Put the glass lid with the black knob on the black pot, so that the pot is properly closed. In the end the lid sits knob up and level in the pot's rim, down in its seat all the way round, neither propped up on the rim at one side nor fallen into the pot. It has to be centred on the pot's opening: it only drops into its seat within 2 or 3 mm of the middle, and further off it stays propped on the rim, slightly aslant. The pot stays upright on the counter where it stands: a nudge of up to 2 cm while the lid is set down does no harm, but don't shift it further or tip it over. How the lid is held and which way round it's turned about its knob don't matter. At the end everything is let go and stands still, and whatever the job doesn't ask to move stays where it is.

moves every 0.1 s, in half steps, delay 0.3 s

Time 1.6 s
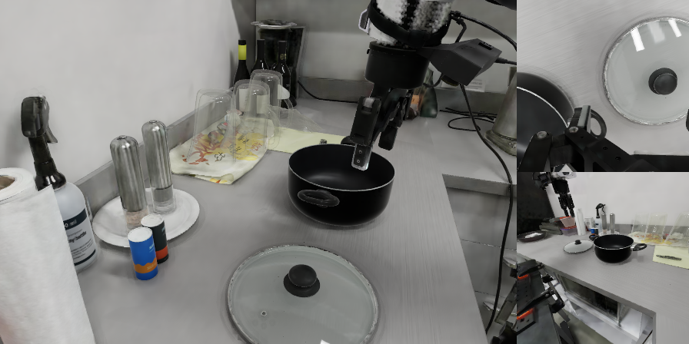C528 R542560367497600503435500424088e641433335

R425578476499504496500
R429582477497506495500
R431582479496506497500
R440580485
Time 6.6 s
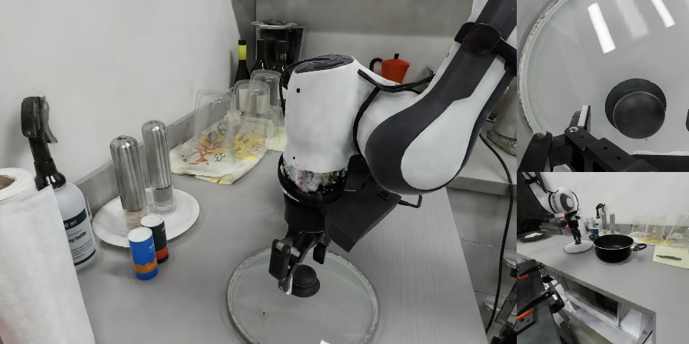C528 R520607356501600500431500427086e601459352

R500500500500500500460
R500500500500500500460
R500500500500500500460
R500500500500500500460
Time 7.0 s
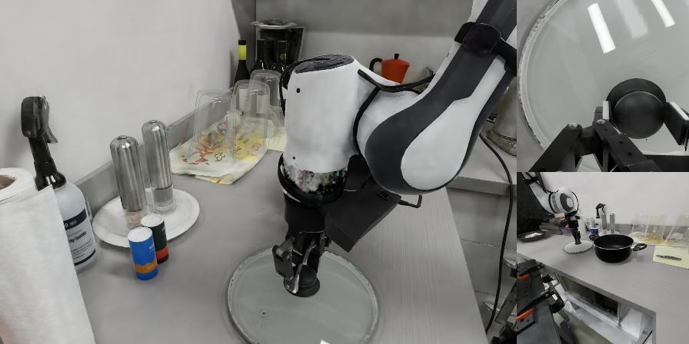C528 R520607356501600500431500427050e601459352

R500500500500500500460
hold
hold
hold
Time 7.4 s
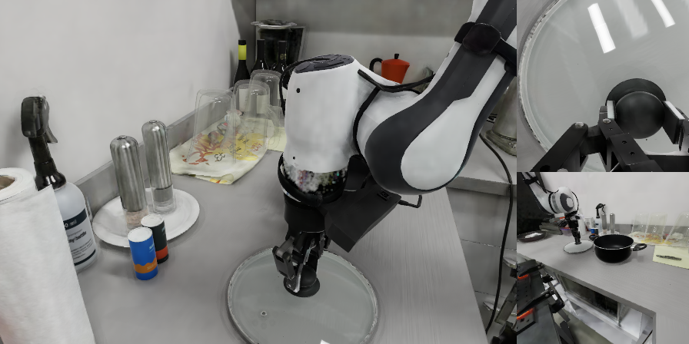C528 R520607356501600500431500427046e601459351

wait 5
R502478488
R502456476
R501418462
R501380449
R506340456
R515360470
R526348482
R540352513
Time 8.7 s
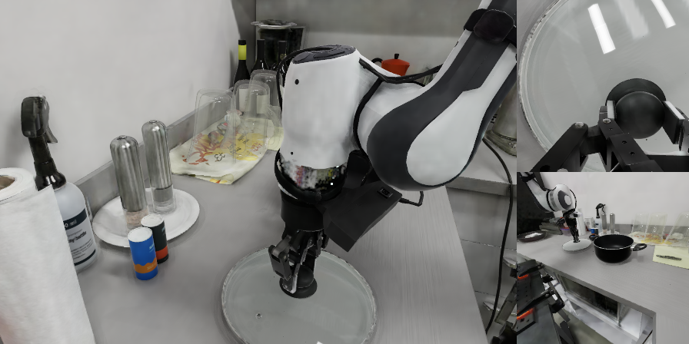C528 R518604353500600500432500427046e601458350

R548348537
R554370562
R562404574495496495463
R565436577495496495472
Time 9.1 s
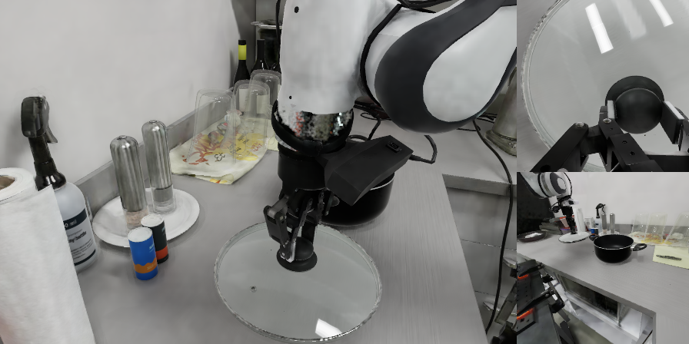C528 R516583351499600501431500428041e611448345

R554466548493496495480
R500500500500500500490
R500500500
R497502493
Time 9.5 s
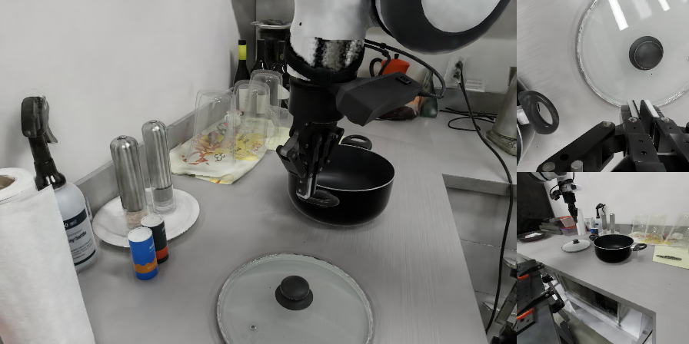C528 R519568363498600503430501428005e621442344

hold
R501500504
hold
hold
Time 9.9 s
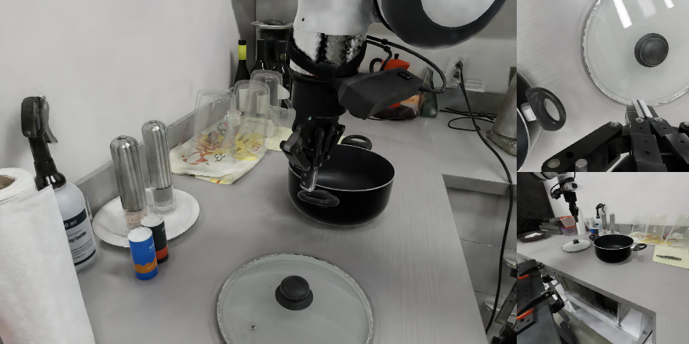C528 R520568364498600503430501429000e622441345

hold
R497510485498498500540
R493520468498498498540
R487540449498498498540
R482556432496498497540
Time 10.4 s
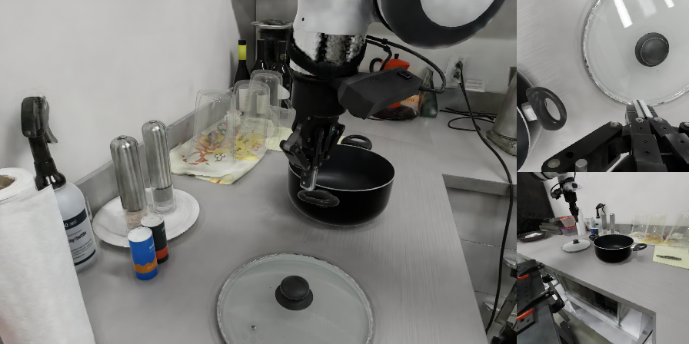C528 R520568365498600503430501429001e621441345

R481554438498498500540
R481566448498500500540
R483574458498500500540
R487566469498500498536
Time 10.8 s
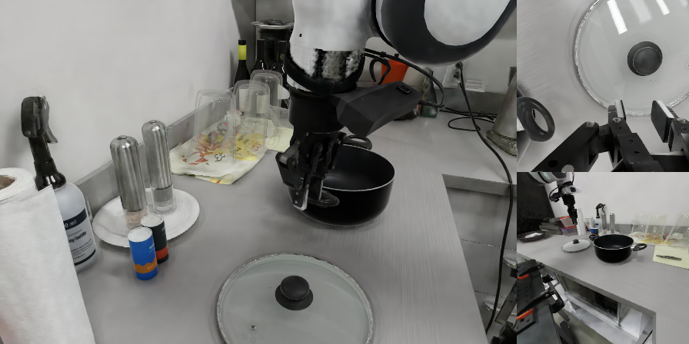C528 R519572359499600502431501428037e619443345

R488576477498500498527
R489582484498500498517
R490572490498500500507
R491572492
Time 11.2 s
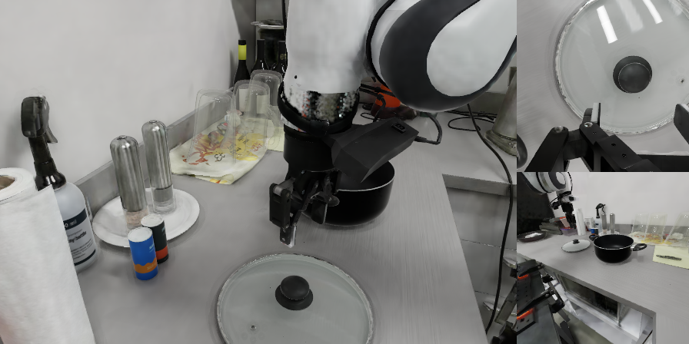C528 R518582352500600501432501427075e613447346

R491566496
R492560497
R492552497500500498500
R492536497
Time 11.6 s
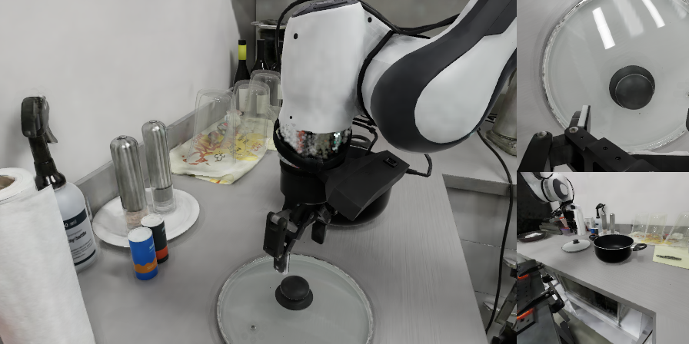C528 R517593351500600499432500427088e607452348

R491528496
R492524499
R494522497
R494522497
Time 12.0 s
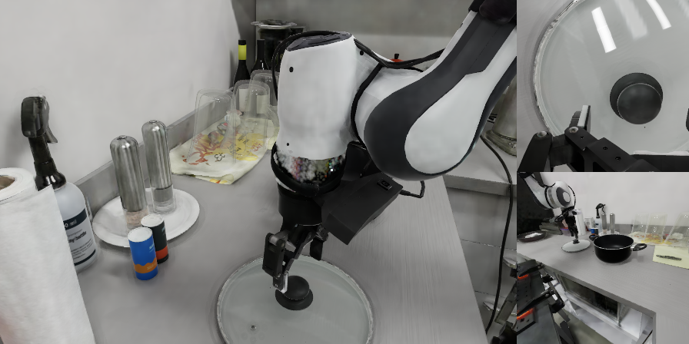C528 R517600351501600499432500426088e603456349

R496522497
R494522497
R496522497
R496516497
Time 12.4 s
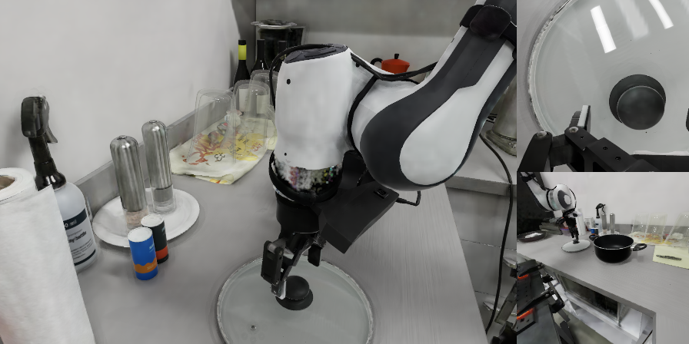C528 R517604351502600499432500426088e601458349

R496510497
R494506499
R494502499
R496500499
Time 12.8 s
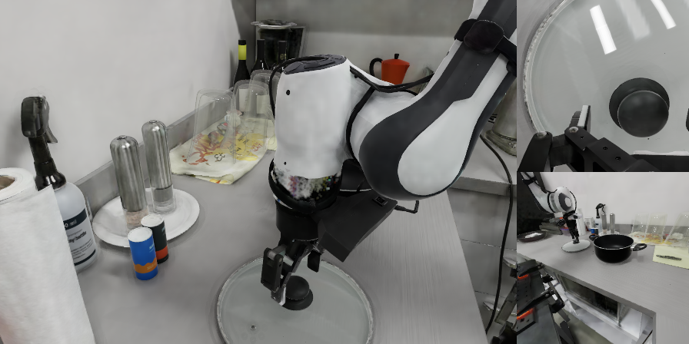C528 R517607351502600499432500426088e599460350

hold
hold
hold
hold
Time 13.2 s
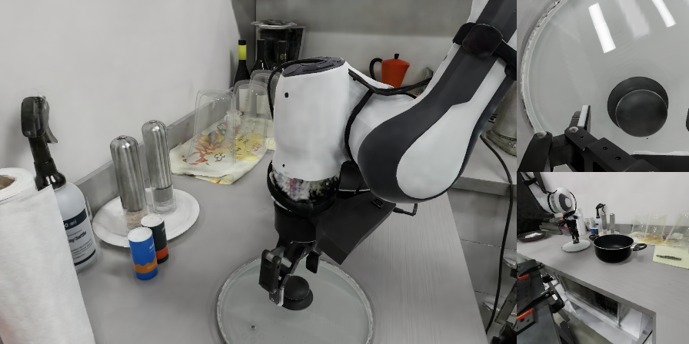C528 R516607351501600499432500427088e599460349

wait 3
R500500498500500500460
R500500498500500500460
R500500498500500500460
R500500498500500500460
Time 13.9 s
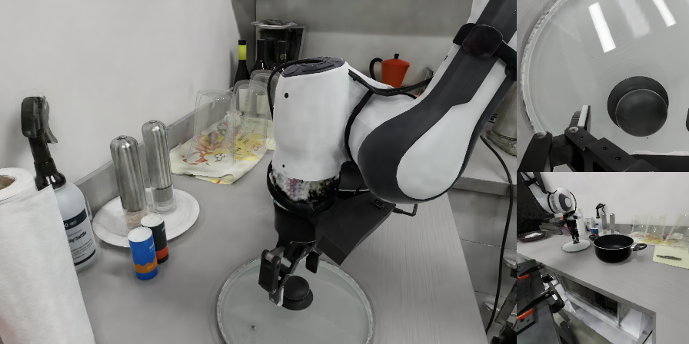C528 R516607351501600500432501427086e599460349

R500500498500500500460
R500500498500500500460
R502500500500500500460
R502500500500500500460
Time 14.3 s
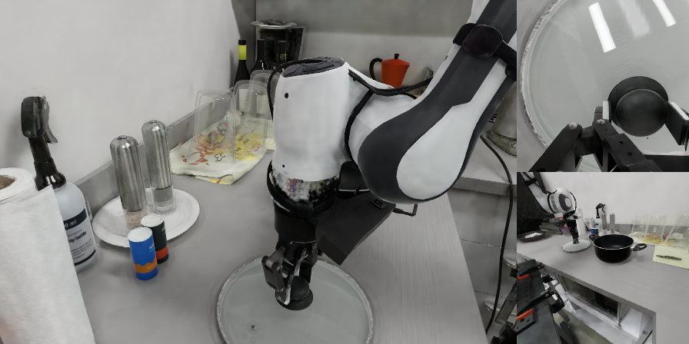C528 R516607351501600500432501427050e599460349

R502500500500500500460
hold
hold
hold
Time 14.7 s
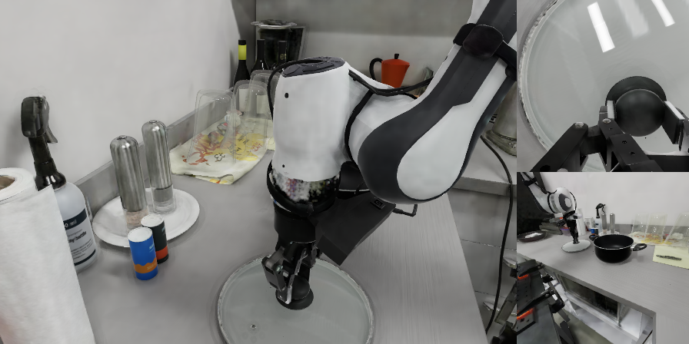C528 R516607351501600500432501427046e599460349

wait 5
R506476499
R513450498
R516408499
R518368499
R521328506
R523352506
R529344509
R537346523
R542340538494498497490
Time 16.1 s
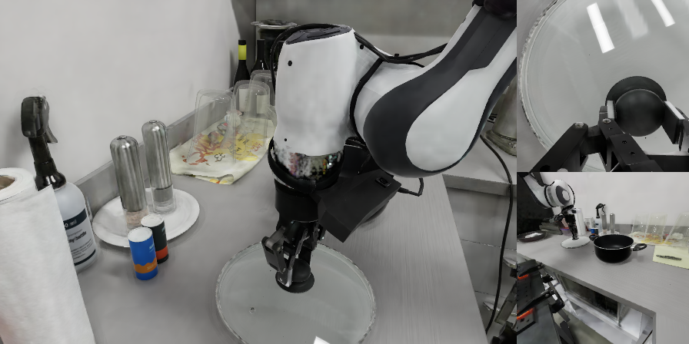C528 R516596351500600501431501427046e604454347

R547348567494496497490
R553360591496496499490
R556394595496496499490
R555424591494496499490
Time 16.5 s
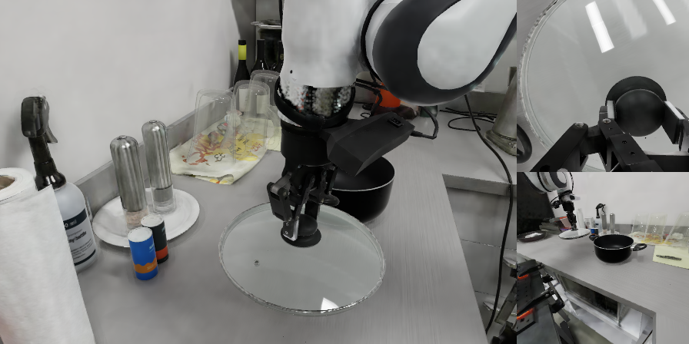C528 R517580355500600501431501428046e613446345

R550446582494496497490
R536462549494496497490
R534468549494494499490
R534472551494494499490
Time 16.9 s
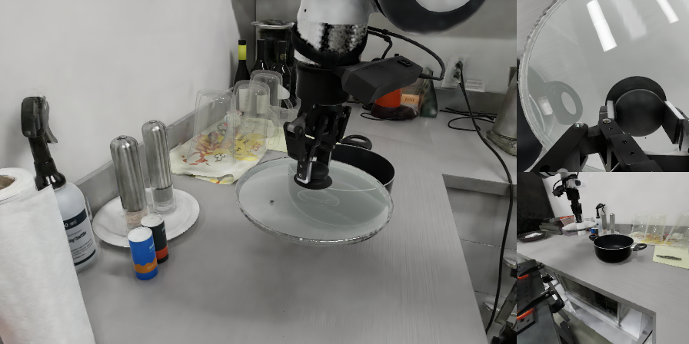C528 R523565372500600502430502428046e623441346

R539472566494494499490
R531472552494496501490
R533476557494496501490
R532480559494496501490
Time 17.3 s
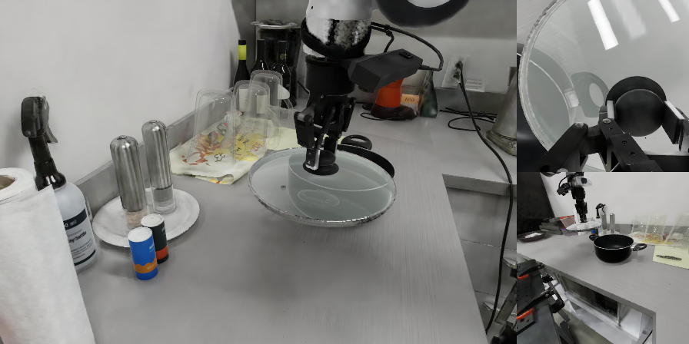C528 R528565382501600502430502428046e625440347

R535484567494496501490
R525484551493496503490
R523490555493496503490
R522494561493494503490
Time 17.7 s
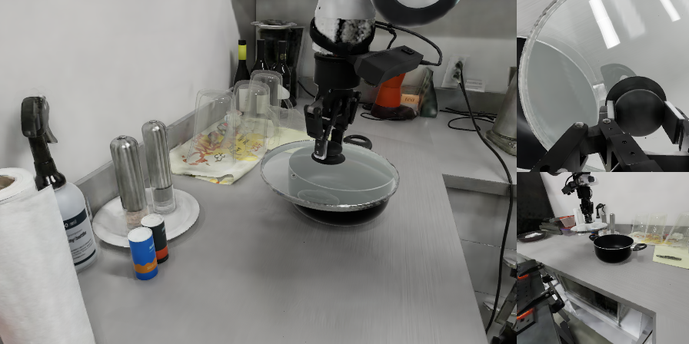C528 R533566393502600502430503428046e626440350

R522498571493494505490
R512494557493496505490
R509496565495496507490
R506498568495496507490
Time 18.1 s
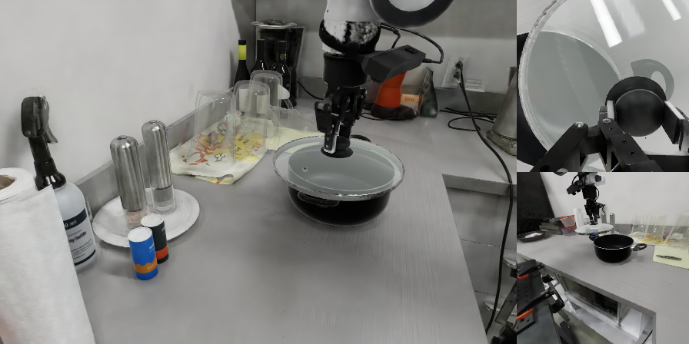C528 R538567401503600502430504428046e627441352

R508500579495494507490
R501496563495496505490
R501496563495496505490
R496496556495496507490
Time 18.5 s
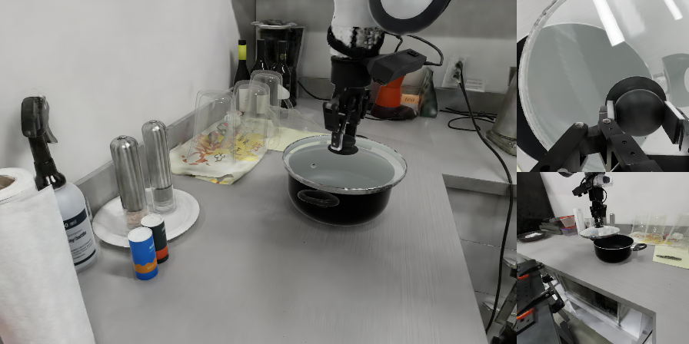C528 R543570411503600501430503428046e627442355

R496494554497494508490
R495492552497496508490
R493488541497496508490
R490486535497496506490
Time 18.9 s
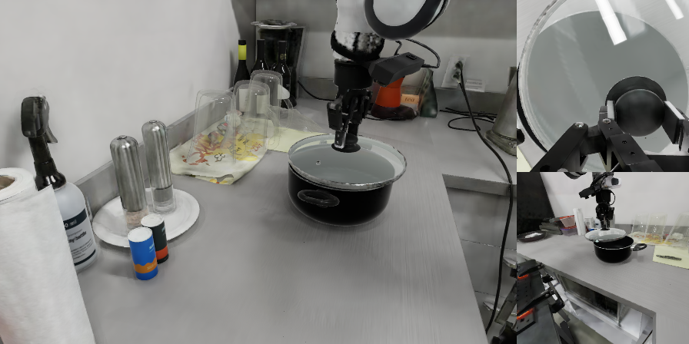C528 R548573421504600501430503428046e626444360

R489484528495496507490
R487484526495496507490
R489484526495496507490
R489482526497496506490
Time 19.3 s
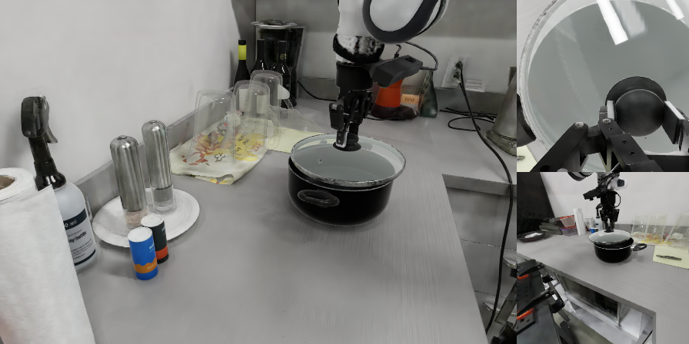C528 R550575427504600501430503428046e625445362

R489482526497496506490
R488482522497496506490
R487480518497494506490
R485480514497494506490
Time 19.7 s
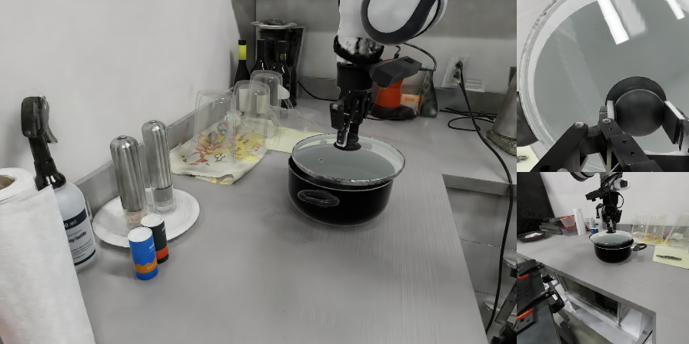C528 R550576429504600501430503428046e625446364

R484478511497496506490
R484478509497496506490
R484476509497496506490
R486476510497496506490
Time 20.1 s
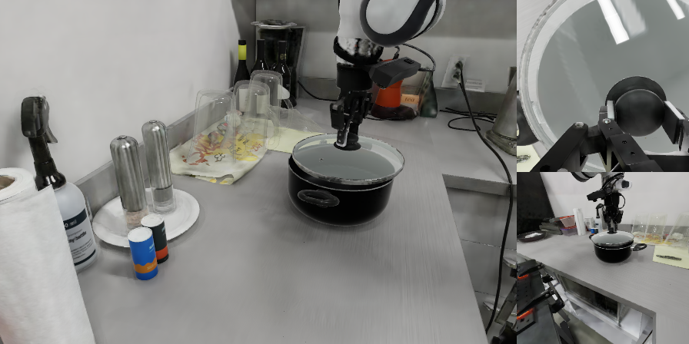C528 R551576431504600501430503428046e624447364

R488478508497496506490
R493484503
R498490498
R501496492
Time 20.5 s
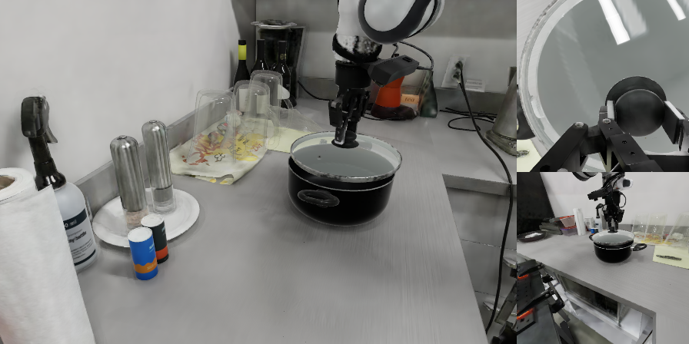C528 R549575432502600501431502427046e624447365

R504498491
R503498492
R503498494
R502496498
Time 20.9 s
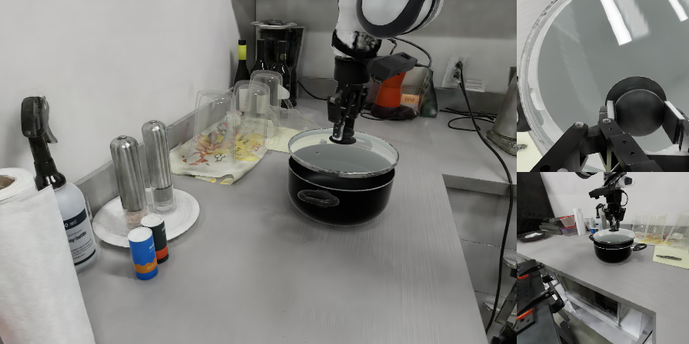C528 R549574433500600500432500427046e625447365

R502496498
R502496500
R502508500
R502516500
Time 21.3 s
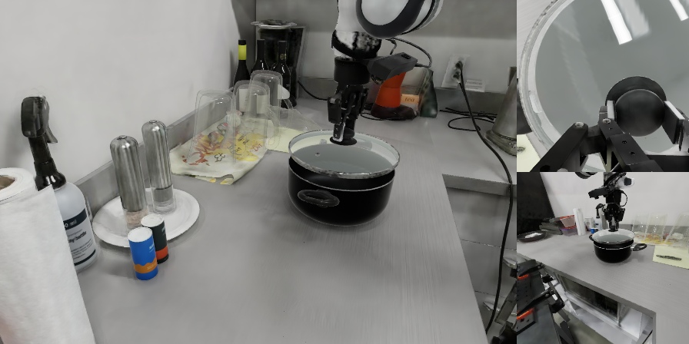C528 R549574432501600499432500427046e625447365

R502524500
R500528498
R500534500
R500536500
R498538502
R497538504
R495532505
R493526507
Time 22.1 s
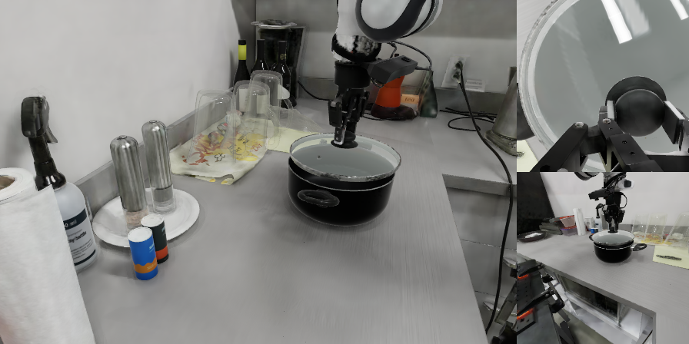C528 R549576431502600498432500427046e624448366

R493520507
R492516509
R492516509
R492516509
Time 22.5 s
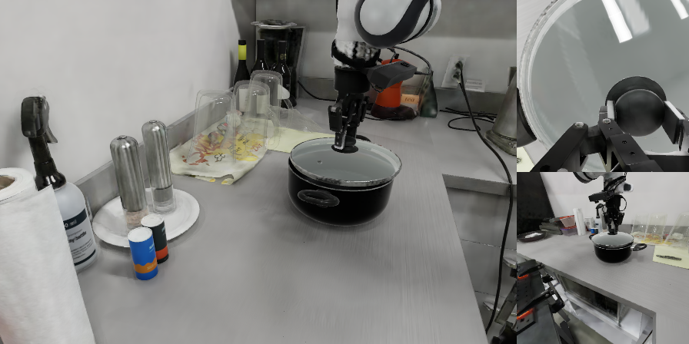C528 R550578431503600498432500427046e623448366

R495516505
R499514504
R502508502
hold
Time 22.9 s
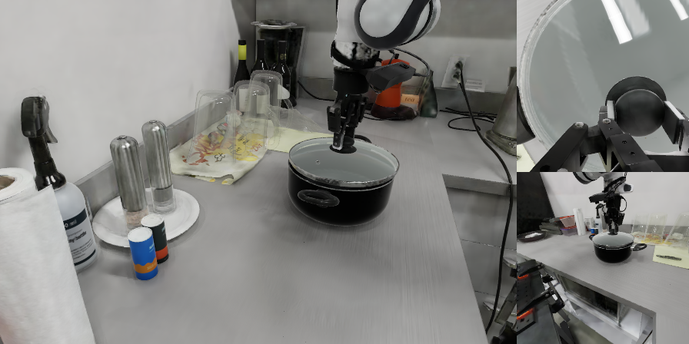C528 R549579432501600499432500427046e623449367

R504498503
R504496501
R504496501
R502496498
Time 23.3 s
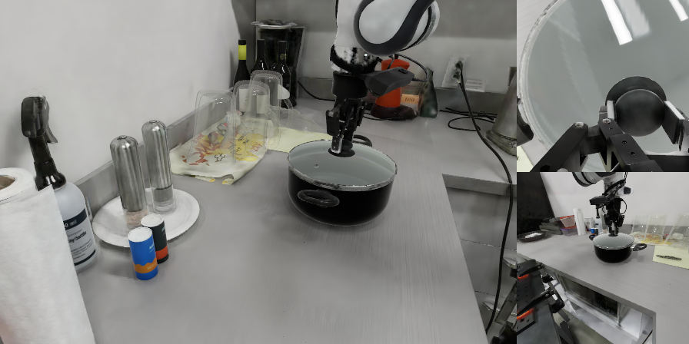C528 R548581432500600499432500427046e622450367

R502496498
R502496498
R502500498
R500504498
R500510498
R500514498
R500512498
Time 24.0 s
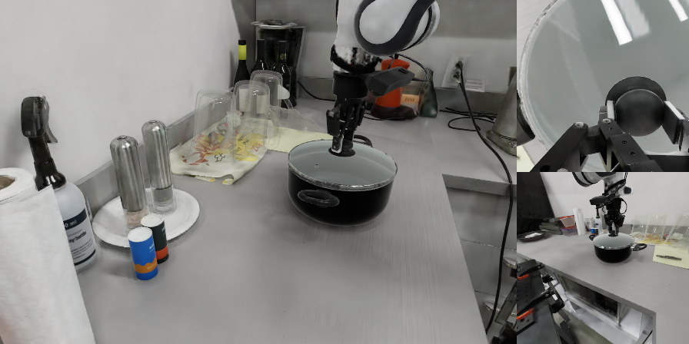C528 R549581432501600499432500427046e622450367

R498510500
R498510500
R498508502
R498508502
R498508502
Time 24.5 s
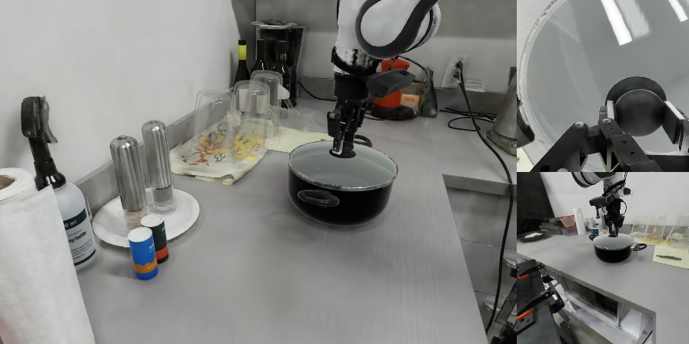C528 R549582432501600500432500427046e622450367

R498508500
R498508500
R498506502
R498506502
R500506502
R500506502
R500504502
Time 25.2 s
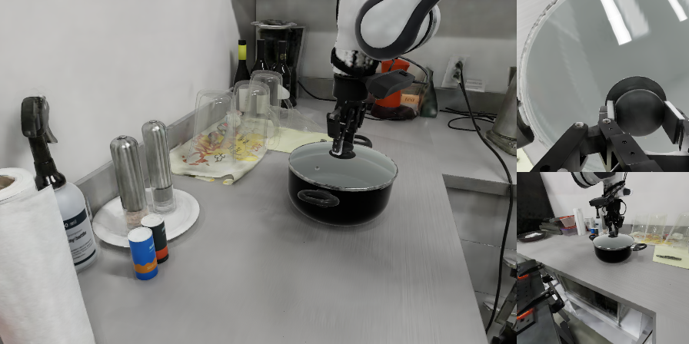C528 R549582432501600500432500427046e622450367

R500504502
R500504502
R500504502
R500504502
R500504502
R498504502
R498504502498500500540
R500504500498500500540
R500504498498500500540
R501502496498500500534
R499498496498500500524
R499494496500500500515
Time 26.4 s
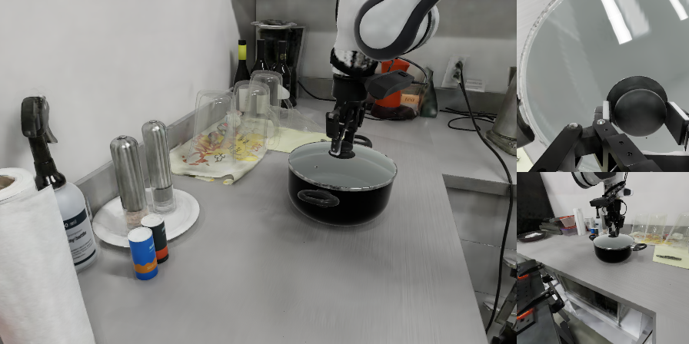C528 R549583432501600500432501427058e622450368

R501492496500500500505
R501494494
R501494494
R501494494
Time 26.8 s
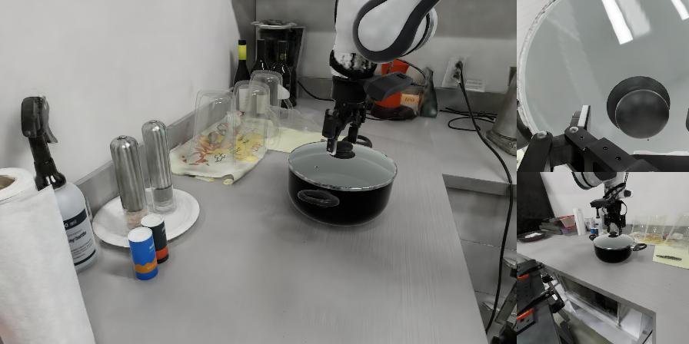C528 R549584433501600500432501427088e621451368

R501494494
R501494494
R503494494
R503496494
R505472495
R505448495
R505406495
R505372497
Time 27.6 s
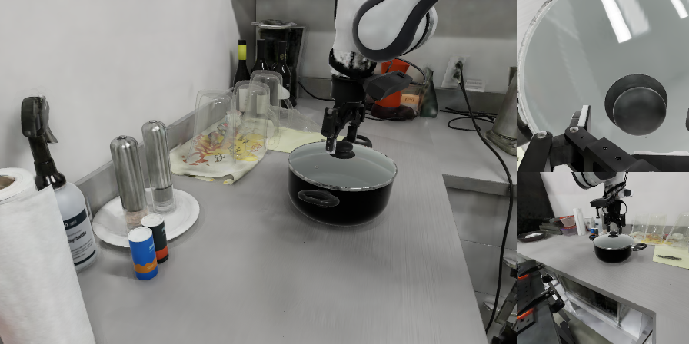C528 R548583433501600500432500427088e622450368

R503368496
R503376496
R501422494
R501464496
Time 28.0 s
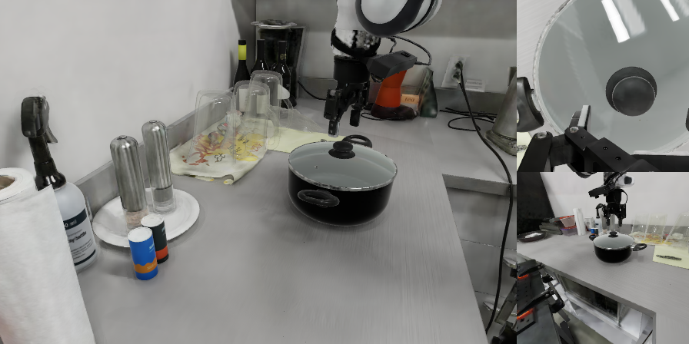C528 R549570433502600500432501427088e625446364

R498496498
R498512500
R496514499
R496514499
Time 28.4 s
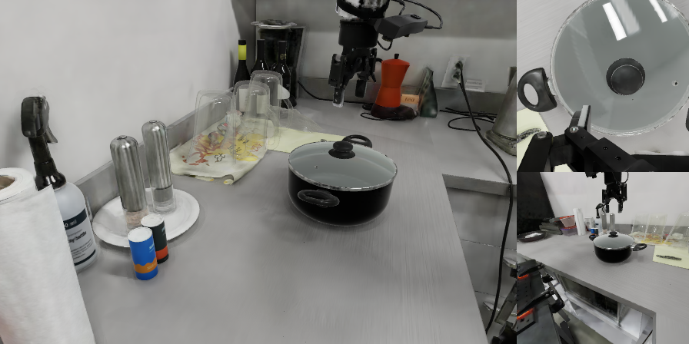C528 R549556432502600501431502427088e630441358

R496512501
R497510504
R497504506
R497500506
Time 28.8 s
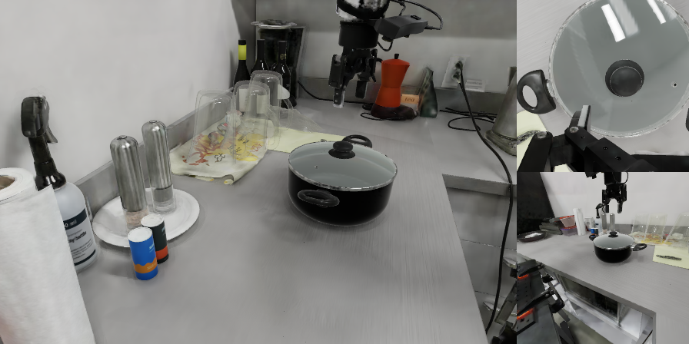C528 R549557432502600500431501428088e630442359

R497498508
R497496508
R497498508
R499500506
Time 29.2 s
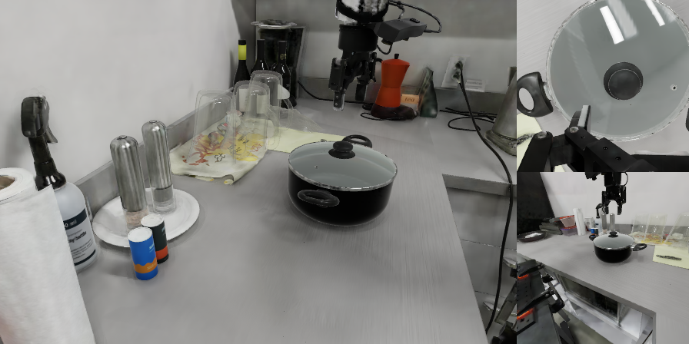C528 R549558431502600499432501427088e630442359

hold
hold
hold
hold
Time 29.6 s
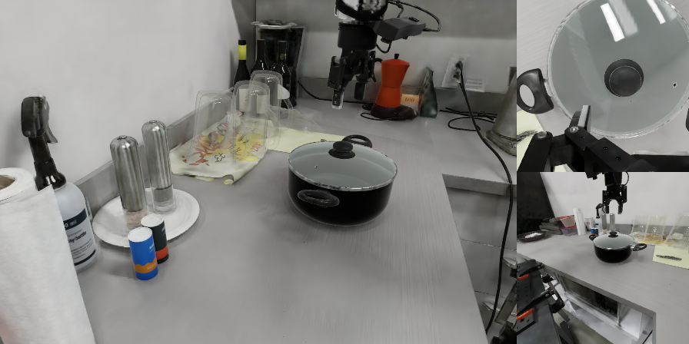C528 R549558432501600500432501427088e630442359

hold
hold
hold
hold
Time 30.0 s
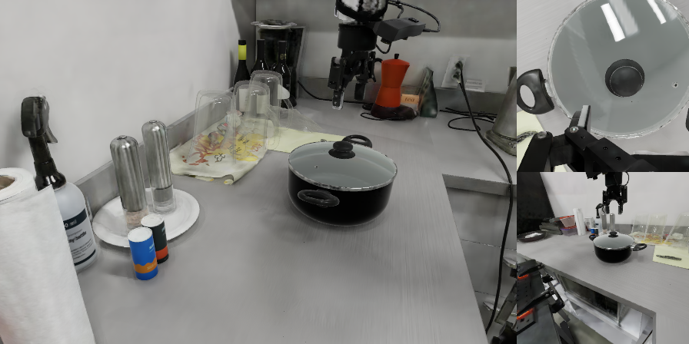C528 R549558432501600499432501427088e629442360

hold
hold
hold
hold
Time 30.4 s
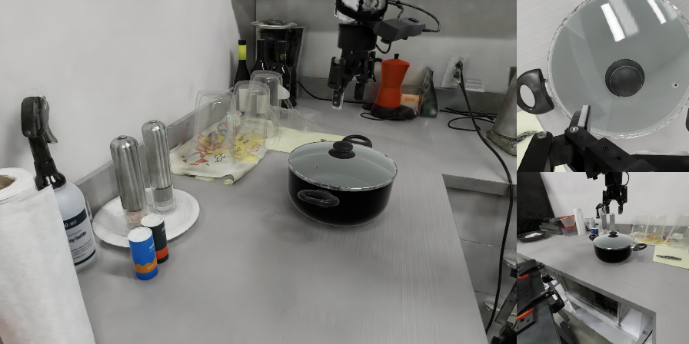C528 R549558432501600499432501427088e629442360

hold
hold
hold
hold
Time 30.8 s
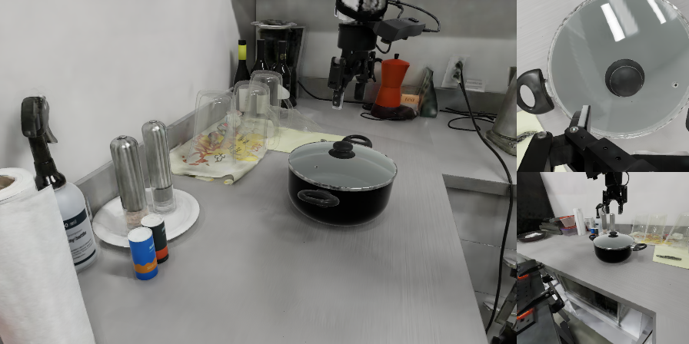C528 R549558432501600499432501427088e629442360

done
